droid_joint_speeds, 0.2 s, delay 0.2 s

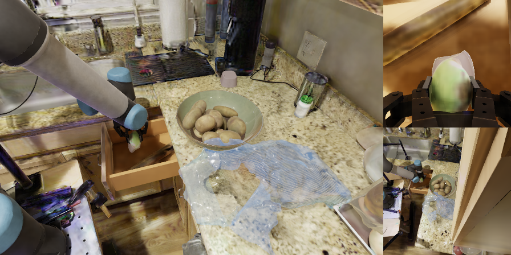R joints -154 -64 123 -145 -94 136, 371 309 -77, -3 -10 -99, -94 35 0, 38. Camera 259 -353 606, 36 62 -70, 86 -50 0

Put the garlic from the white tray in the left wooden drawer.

[0.02, 0.16, -0.01, -0.15, 0.00, 0.02, 1.00]
